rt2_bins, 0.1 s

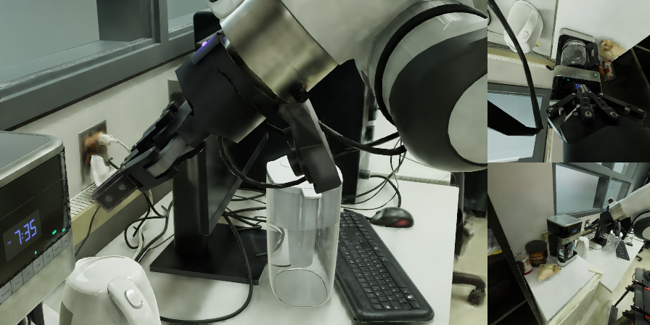R 621 56 338, 73 7 -68, -13 99 -3, 0. Camera 441 528 543, 13 -93 -34, -99 -14 0

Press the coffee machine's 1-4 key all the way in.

0 128 128 128 128 128 128 254
